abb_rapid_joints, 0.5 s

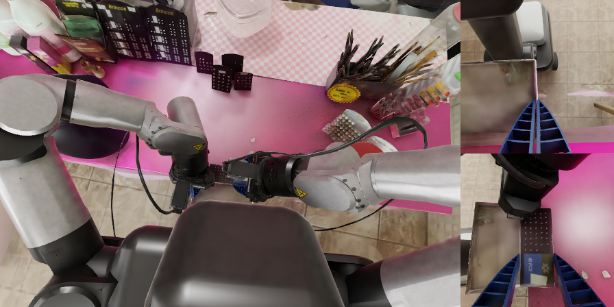R joints 26 -159 -34 -148 31 -2 44, 217 -28 41, 5 54 -84, 100 -8 1, 47. L joints 65 168 69 -120 -50 -61 27, 164 103 -22, -47 3 -88, 7 100 0, 3. Camera 134 -11 718, 21 2 -98, 8 -100 0
T_ROB_R: MoveAbsJ [25.7,-159.3,-34.2,-147.8,30.6,-1.6,43.9], vmax, fine, tool0;
T_ROB_R: g_MoveTo 47.3;
T_ROB_L: MoveAbsJ [65.1,167.6,68.7,-119.6,-49.9,-60.8,27.0], vmax, fine, tool0;
T_ROB_L: g_MoveTo 2.8;

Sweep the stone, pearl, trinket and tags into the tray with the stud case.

T_ROB_R: MoveAbsJ [23.8,-155.9,-33.1,-147.5,30.9,-4.9,43.4], vmax, fine, tool0;
T_ROB_R: g_MoveTo 41.9;
T_ROB_L: g_MoveTo 0.0;
